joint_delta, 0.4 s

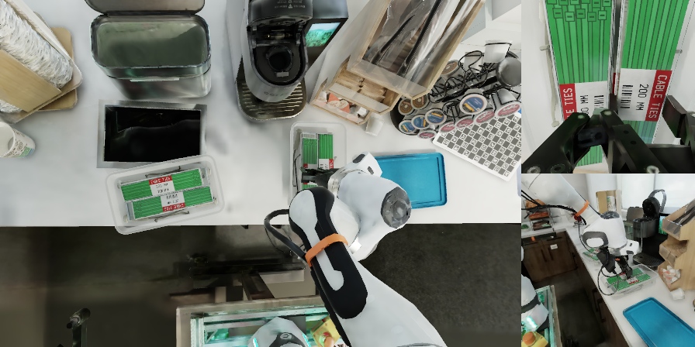R joints -6 0 -3 -146 27 158 -31, 503 -74 61, 26 13 -96, 3 99 14, 48. Camera 447 205 891, 6 -16 -98, -2 -99 16

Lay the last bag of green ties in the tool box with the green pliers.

R500497500498498499502513
